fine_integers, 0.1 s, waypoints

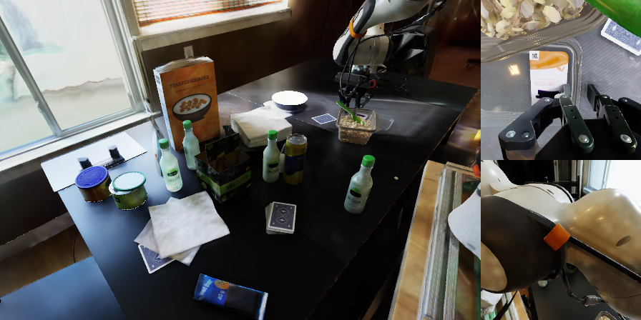R 414 -579 17, 0 0 -100, 100 -8 0, 26. Camera 202 507 517, 48 -64 -59, -81 -58 -4
41352,-57931,1705,-23061,-21287,-56,2598

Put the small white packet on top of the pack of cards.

41367,-58023,2916,-23058,-21319,-91,6615
